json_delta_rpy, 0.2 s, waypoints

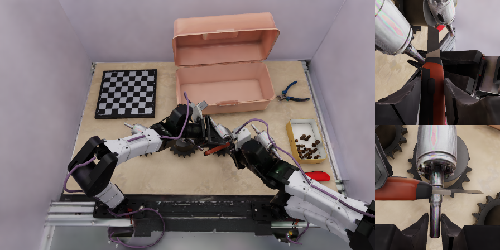R 199 -140 97, 68 39 -62, 52 -86 2, 16. L 217 -79 162, 14 -90 -42, -10 -44 89, 31. Camera -145 12 977, 47 3 -88, 2 -100 -3

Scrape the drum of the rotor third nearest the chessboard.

{"right": {"position": {"x": 0.0, "y": 0.1, "z": 0.0}, "grip": 0.00}, "left": {"position": {"x": 27.2, "y": 19.0, "z": 25.2}, "rotation": {"roll": 0.8, "pitch": 1.0, "yaw": 1.2}, "grip": 0.00}}
